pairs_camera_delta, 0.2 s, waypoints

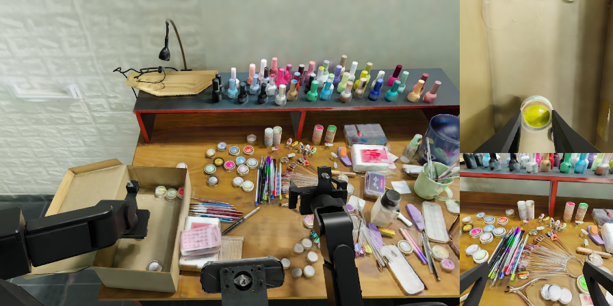R 216 78 855, -8 -49 87, 99 -10 4, 99. L -247 208 854, 4 44 89, 100 1 -5, 31. Camera 855, -2 -66 -75

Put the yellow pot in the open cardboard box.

R: position x=+0 y=+0 z=+0 grip=-1 | L: position x=-4 y=+20 z=+10 rotation rx=-0.1 ry=+0.6 rz=+0.8 grip=-31
